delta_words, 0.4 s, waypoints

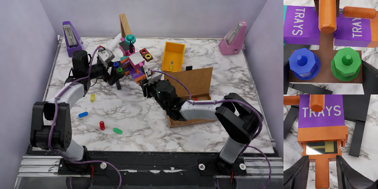R 25 808 530, -50 21 84, 86 0 51, 28. L -101 764 573, 80 26 55, 56 1 -83, 71. Camera 936, 1 87 50, 100 -1 0

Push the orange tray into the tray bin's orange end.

R left 10 down 1 away 14 tipnear 1 ccw 1 open 1 L right 2 near 3 tipnear 1 cw 1 tipright 1 close 13
